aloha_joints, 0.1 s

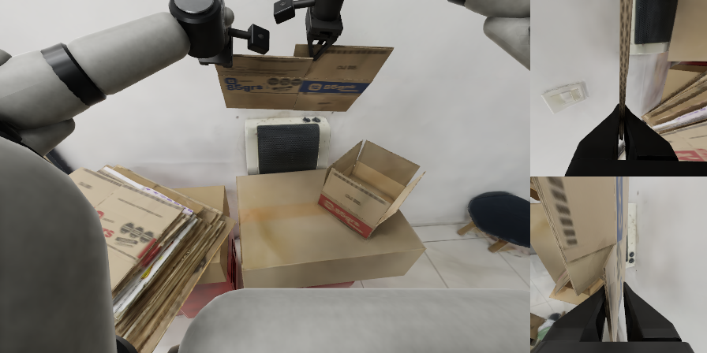R joints -92 18 -57 -63 -3 37 -77, 660 -63 490, 36 5 -93, 93 -2 36, 22. L joints -62 49 -42 -119 -35 54 -71, 627 167 480, 71 9 -70, -70 1 -71, 4. Torso joints 680. Base. Camera 64 60 647, 71 -1 -70, 0 -100 1
[-1.086, 0.849, -0.736, -2.073, -0.605, 0.935, -1.243, 0.05, -1.605, 0.306, -1.002, -1.093, -0.055, 0.638, -1.344, 0.25, 0.680, 0.000, 0.000, 0.000]

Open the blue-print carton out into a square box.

[-1.085, 0.849, -0.736, -2.075, -0.605, 0.936, -1.243, 0.00, -1.611, 0.259, -0.997, -1.086, -0.062, 0.648, -1.344, 0.25, 0.680, 0.000, 0.000, 0.000]
